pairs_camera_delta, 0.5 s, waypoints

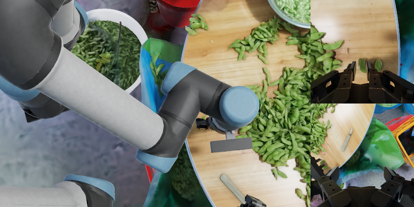R 147 242 719, 0 19 98, -39 91 -17, 85. L 167 57 1028, 1 19 98, -99 10 -1, 21. Camera 1061, 0 -18 -98

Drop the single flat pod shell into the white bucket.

R: position x=+0 y=+0 z=+0 | L: position x=-2 y=+4 z=+19 rotation rx=+0.2 ry=-0.3 rz=+0.2
